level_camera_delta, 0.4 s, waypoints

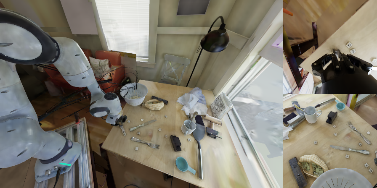R -187 695 370, 0 100 0, 87 1 50, 17. Camera 709, -1 68 73, 100 2 0

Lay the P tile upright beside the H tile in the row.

R500501500500500500487
